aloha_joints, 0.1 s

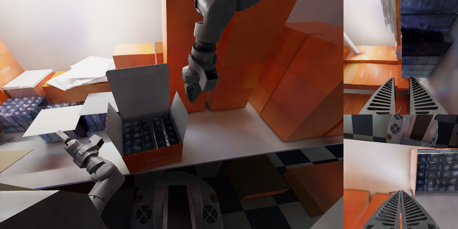R joints 56 -31 -126 -103 -6 36 53, 355 -59 309, 21 5 -98, -25 97 0, 0. L joints 85 13 9 -91 48 62 36, 300 569 133, 55 84 0, 0 0 -100, 36. Base. Head 0 44. Camera -116 25 682, 71 0 -70, 0 -100 -1
[1.476, 0.221, 0.163, -1.581, 0.833, 1.075, 0.620, 0.30, 0.969, -0.534, -2.198, -1.800, -0.104, 0.634, 0.932, 0.00, 0.000, 0.000, 0.000, 0.000, 0.773]

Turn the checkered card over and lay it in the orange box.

[1.476, 0.222, 0.163, -1.578, 0.833, 1.075, 0.620, 0.30, 0.955, -0.538, -2.198, -1.807, -0.119, 0.623, 0.928, 0.00, 0.000, 0.000, 0.000, 0.000, 0.772]
